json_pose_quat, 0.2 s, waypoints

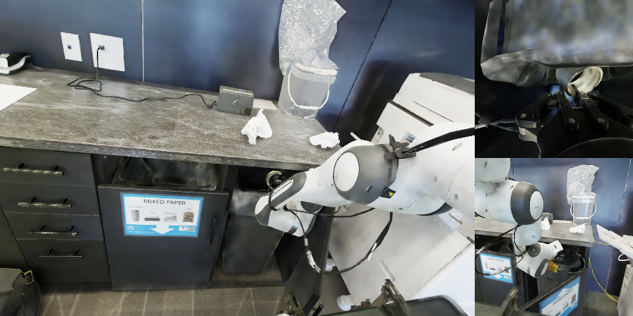R 780 -106 -165, 86 -21 -46, 24 97 1, 21. Camera 17 363 433, 81 -25 -53, -18 -97 19
{"arm": {"position": [0.780, -0.106, -0.165], "rotation": [0.516, 0.109, 0.848, -0.058], "gripper": 0.021}}

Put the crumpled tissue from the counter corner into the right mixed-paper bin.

{"arm": {"position": [0.784, -0.099, -0.165], "rotation": [0.524, 0.099, 0.844, -0.058], "gripper": 0.053}}
